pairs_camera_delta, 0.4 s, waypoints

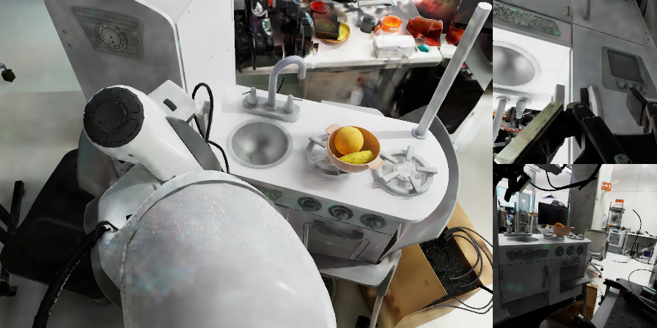R -155 -30 778, -3 6 100, -100 4 -3, 44. Camera 1047, 0 -60 -80

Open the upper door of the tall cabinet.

position x=-5 y=-51 z=+25 rotation rx=+1.4 ry=-0.2 rz=-0.1 grip=+1
